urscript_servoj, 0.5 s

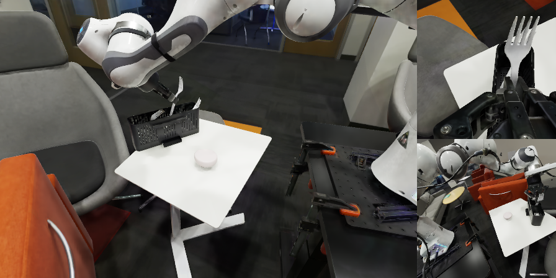R joints -3 71 -7 -48 -29 92 -49, 660 -224 152, -43 -53 -73, -76 65 -2, 9. Camera 409 478 536, 13 -79 -60, -98 -19 3
servoj([-0.0551, 1.2344, -0.1141, -0.8309, -0.5050, 1.5991, -0.8525])
rq_move(228)

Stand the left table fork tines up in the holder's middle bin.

servoj([-0.0467, 1.4163, -0.0987, -0.5769, -0.4891, 1.5394, -0.8955])
rq_move(255)
